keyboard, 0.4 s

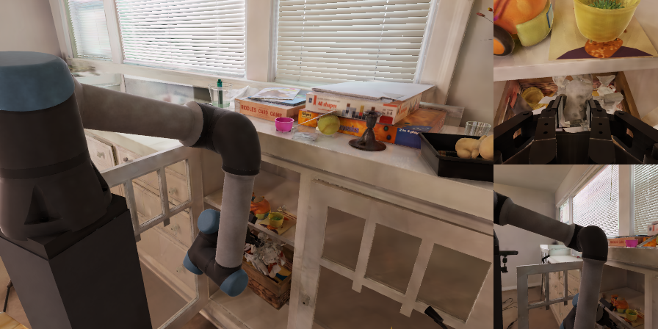R 39 709 890, 54 67 52, 69 0 -72, 29. Camera 271, 0 41 91, 100 0 0

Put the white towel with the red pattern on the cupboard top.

> a40 r17 s46 x29
